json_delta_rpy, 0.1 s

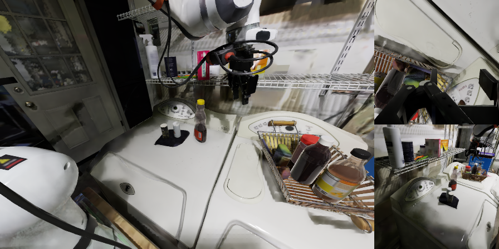R 534 -280 282, 7 -12 -99, 76 65 -2, 58. Camera 62 -322 441, 74 44 -51, 48 -87 -6

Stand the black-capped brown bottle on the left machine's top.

{"arm": {"position": {"x": -8.6, "y": -26.7, "z": -2.1}, "rotation": {"roll": -1.1, "pitch": -0.7, "yaw": -0.5}, "grip": 0.67}}
